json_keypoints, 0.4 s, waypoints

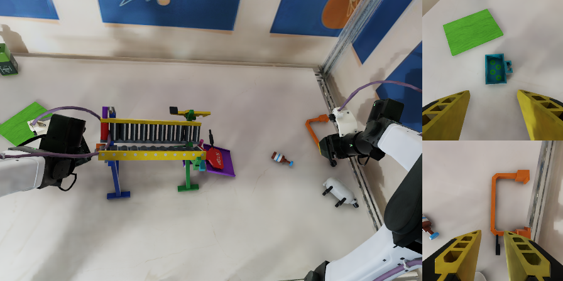R 385 -463 51, 47 5 -88, 19 -98 5, 34. L 380 281 27, 57 32 -76, 46 -89 -3, 73. Camera -1 -2 699, 53 -14 -84, -8 -99 12
{"right": {"points": [328.2, -468.9, 156.8, 379.3, -436.8, 49.5, 389.8, -490.0, 52.4]}, "left": {"points": [312.0, 242.0, 118.3, 401.6, 239.4, 25.8, 358.3, 322.1, 28.7]}}

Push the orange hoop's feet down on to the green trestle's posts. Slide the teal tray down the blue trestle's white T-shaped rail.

{"right": {"points": [328.1, -468.9, 156.7, 379.2, -436.6, 49.5, 389.8, -490.3, 52.4]}, "left": {"points": [315.0, 238.8, 128.5, 412.2, 240.9, 43.9, 365.4, 322.5, 44.4]}}
